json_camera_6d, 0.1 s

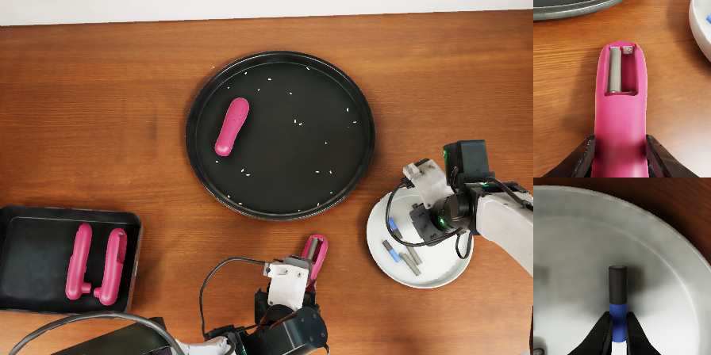R 286 76 938, -7 17 98, 88 -45 14, 9. L 61 181 888, 38 -40 83, 93 17 -34, 31. Camera 925, -3 -37 -93
{"right": {"position": [0.286, 0.076, 0.938], "rotation": [-0.463, -0.878, 0.120, 0.884, -0.447, 0.141], "gripper": 0.009}, "left": {"position": [0.061, 0.181, 0.888], "rotation": [0.003, -0.899, -0.437, 0.926, 0.167, -0.338], "gripper": 0.031}}

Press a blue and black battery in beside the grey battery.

{"right": {"position": [0.279, 0.063, 0.921], "rotation": [-0.421, -0.902, 0.093, 0.902, -0.406, 0.144], "gripper": 0.000}, "left": {"position": [0.062, 0.183, 0.888], "rotation": [0.022, -0.905, -0.425, 0.925, 0.179, -0.334], "gripper": 0.017}}
